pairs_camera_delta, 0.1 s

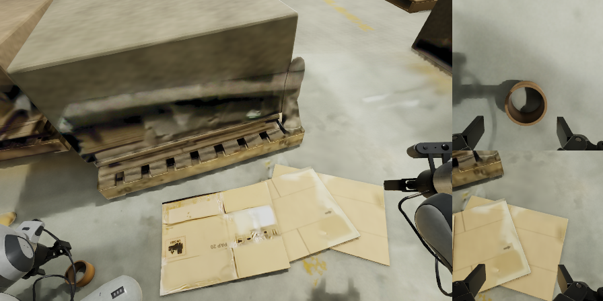R 512 104 659, 12 19 98, 99 -2 -12, 88. L -614 411 825, 3 59 81, 76 -54 37, 88. Camera 1012, -7 -65 -76

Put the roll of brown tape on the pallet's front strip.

L: position x=-11 y=+28 z=+11 rotation rx=-1.1 ry=-0.9 rz=-1.1
